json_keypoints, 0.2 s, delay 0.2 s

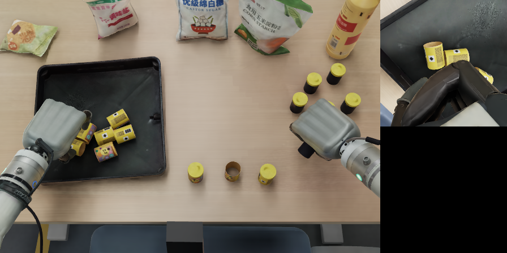R 311 -228 62, -4 4 -100, 71 71 1, 25, tips -19 96 119, -35 118 143, -32 75 86, -48 77 74, -62 75 62. L 315 235 75, 13 -14 -98, 90 -40 18, 44, tips 4 90 125, 20 129 145, 21 76 82, 37 80 72, 54 79 61. Camera 6 -17 867, 39 3 -92, 2 -100 -3
{"right": {"points": [315.3, -232.9, 181.5, 295.1, -243.9, 61.5, 327.1, -211.7, 61.8], "thumb": [-18.8, 96.0, 118.7], "index": [-34.9, 118.0, 143.1], "middle": [-32.0, 75.3, 85.7], "ring": [-47.5, 77.3, 73.7], "little": [-62.4, 75.2, 62.2]}, "left": {"points": [300.0, 252.6, 192.9, 344.2, 222.5, 80.8, 286.6, 248.4, 69.4], "thumb": [3.5, 89.8, 125.2], "index": [19.7, 128.7, 144.6], "middle": [21.5, 75.9, 81.6], "ring": [37.5, 80.4, 72.1], "little": [53.6, 79.5, 60.7]}}

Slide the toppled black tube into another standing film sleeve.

{"right": {"points": [315.3, -232.9, 181.5, 297.6, -241.4, 61.6, 324.6, -214.2, 61.8], "thumb": [-19.0, 95.8, 119.0]}, "left": {"points": [306.4, 295.6, 187.4, 351.9, 246.2, 82.1, 287.9, 268.9, 66.7], "thumb": [3.4, 90.2, 124.8], "index": [19.8, 128.1, 144.6]}}
